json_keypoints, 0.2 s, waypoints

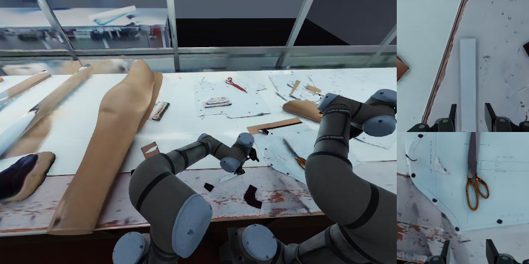R 372 -721 302, 0 0 -100, 21 -98 0, 45. L 367 -249 85, 0 -1 -100, -94 -34 0, 36. Camera -57 -1 961, 64 -4 -77, -6 -100 1
{"right": {"points": [372.5, -720.8, 422.4, 365.3, -689.2, 302.3, 379.0, -752.8, 302.4]}, "left": {"points": [366.4, -247.8, 205.1, 340.3, -258.2, 85.1, 393.3, -238.9, 85.1]}}

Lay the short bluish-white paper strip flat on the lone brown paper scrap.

{"right": {"points": [372.4, -720.7, 422.2, 365.1, -689.0, 302.2, 378.8, -752.6, 302.2]}, "left": {"points": [366.5, -247.8, 201.6, 340.5, -257.9, 81.6, 393.2, -238.7, 81.7]}}
